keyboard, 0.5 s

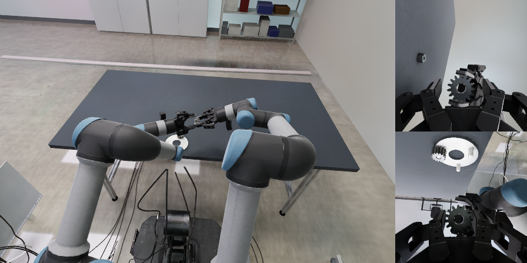R 28 739 801, -90 44 6, -3 6 -100, 40. L -1 739 803, 91 8 40, 1 -99 17, 62. Camera 947, 2 71 70, 100 -3 0

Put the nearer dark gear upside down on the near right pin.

R> d1 r2 x39 L> x54
